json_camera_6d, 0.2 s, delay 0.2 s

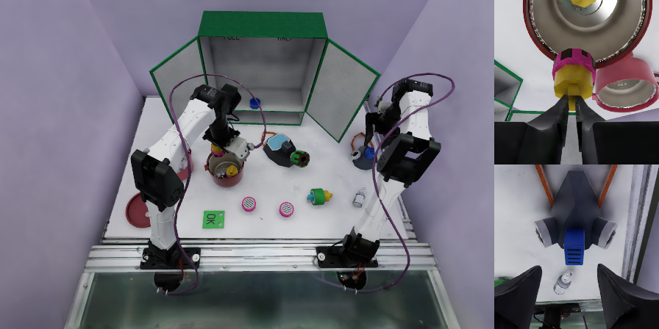R 497 -82 888, -2 45 90, 98 17 -6, 61. L -107 -75 809, 5 46 89, -60 72 -34, 9. Camera 850, 0 -49 -87
{"right": {"position": [0.497, -0.082, 0.888], "rotation": [0.175, -0.880, 0.442, 0.984, 0.166, -0.060], "gripper": 0.061}, "left": {"position": [-0.107, -0.075, 0.809], "rotation": [0.797, 0.519, -0.308, -0.602, 0.723, -0.339], "gripper": 0.009}}

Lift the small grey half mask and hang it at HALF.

{"right": {"position": [0.498, -0.076, 0.876], "rotation": [0.164, -0.862, 0.480, 0.986, 0.141, -0.084], "gripper": 0.060}, "left": {"position": [-0.109, -0.068, 0.799], "rotation": [0.776, 0.544, -0.318, -0.630, 0.683, -0.369], "gripper": 0.000}}
